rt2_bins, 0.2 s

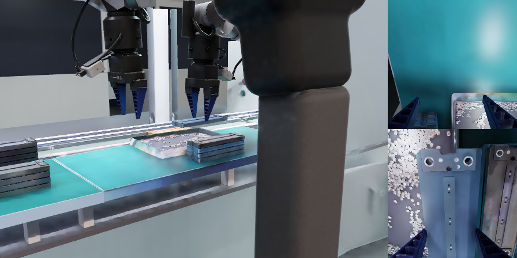R 267 12 101, 0 0 -100, -100 0 0, 53. L 261 244 135, 0 -1 -100, 100 0 0, 71. Camera -598 707 298, 77 -60 -21, -61 -79 0

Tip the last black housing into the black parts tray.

0 127 128 128 128 128 128 156 128 128 128 128 128 128 78
